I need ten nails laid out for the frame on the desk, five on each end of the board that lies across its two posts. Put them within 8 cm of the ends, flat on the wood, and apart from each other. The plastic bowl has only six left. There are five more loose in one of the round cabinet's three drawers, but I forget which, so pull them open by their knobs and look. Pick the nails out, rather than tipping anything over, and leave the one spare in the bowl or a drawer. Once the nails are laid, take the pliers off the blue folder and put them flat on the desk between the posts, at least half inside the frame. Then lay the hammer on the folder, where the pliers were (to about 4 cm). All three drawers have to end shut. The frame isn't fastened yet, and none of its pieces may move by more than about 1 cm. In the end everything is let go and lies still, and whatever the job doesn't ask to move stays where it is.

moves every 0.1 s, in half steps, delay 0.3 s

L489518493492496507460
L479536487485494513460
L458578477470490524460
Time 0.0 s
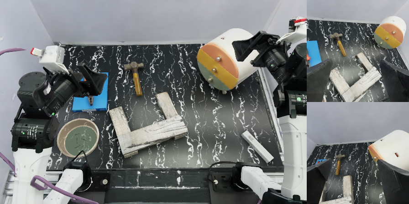C560 R571627378474506596592531523091 L454637358538516591588463470092

L438610469458486534468
L424642463448488541473
L422664457441492545487
L421678453434496543500
L425680452431502542500
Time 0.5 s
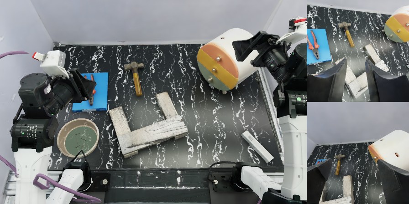C560 R571627378474506596592531523091 L447650356528536589593469483023

L423676453429506541500
L423672453428510537500
L430656455435512533500
L437642459440514529500
L457616469453516523500
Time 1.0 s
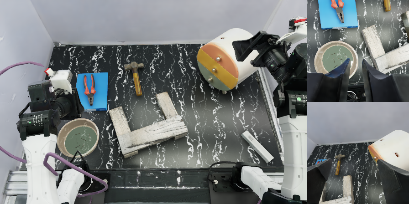C560 R571627378474506596592531523091 L432684349513575565599487496023

L469596480464514519500
L481566491479510515500
L487546500488508510500
L491520505498506507500
L496508507501506504500
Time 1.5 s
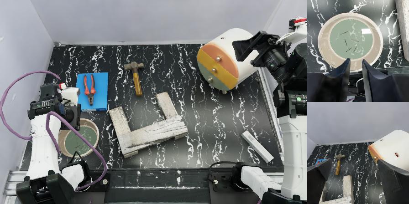C560 R571627378474506596592531523091 L425708343507593535600495494023

L497504505501506504500
hold
hold
hold
L502502499
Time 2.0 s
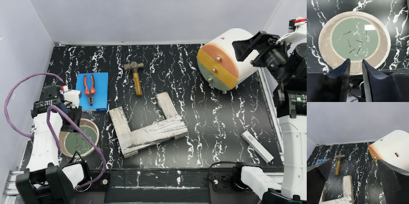C560 R571627378474506596592531523091 L423712343504595532600498493023

hold
hold
hold
hold
L499504502497518503500
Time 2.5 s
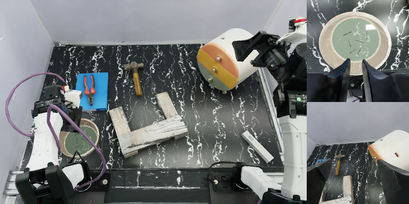C560 R571627378474506596592531523091 L424712343504595532600499491023

L495506504494536506500
L488514510488562510500
L485516513487582512500
L484516517488598510500
L484512522492606507500
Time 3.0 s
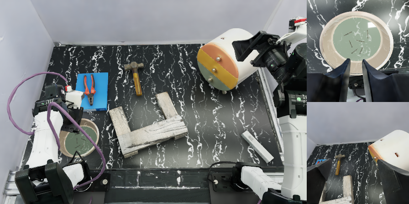C560 R571627378474506596592531523091 L423714343505596529598500482023

L486512523494610502500
L489514520494610500500
L494528514494604495500
L497540511498596494500
L502546514505568494500
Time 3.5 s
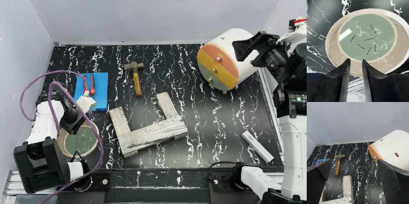C560 R571627378474506596592531523091 L420721344511599513573501431023

L509552514509544495500
L512544513511524495500
L514534519513512496500
L512518517511506495500
L512508511506502494500
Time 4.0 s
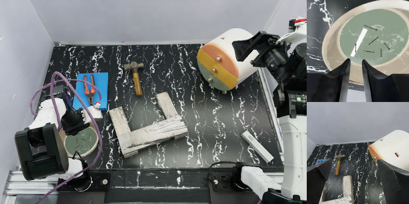C560 R571627378474506596592531523091 L419730345515599505534499406023

L511502507504500493500
L511502501500500492500
L511502496500500492500
L513502494498500492500
L511500495498500492500
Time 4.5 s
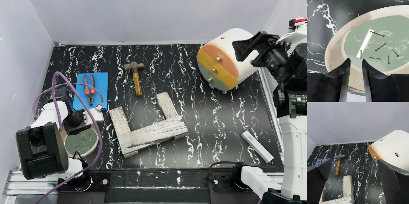C560 R571627378474506596592531523091 L419733347514599510531505405023

L508500493
L506500492
L503500495
L501500496
L499500496
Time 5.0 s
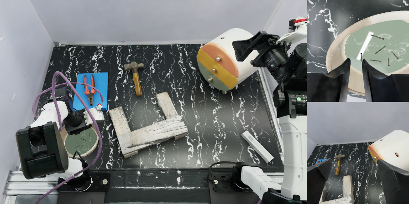C560 R571627378474506596592531523091 L420733348517598510530505405023

L499500496
hold
hold
hold
hold
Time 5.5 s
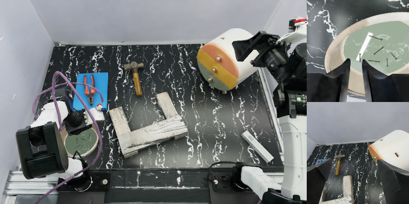C560 R571627378474506596592531523091 L420733347517598510530504405023

L499506496496500501500
L498514492492500500500
L498522488489500499500
L495524485487498498500
L495522485487500498500
L495522485487498500500
L494516487492498500500
